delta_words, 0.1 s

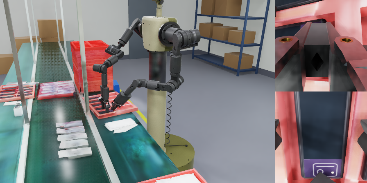R -260 813 1783, -3 100 -2, -49 0 87, 70. L -199 810 1818, -55 75 37, 81 38 45, 0. Base. Camera 849, 0 34 94, 100 0 0

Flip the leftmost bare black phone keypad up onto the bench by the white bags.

R open 1 L down 2 away 1 tipaway 0 B500500500
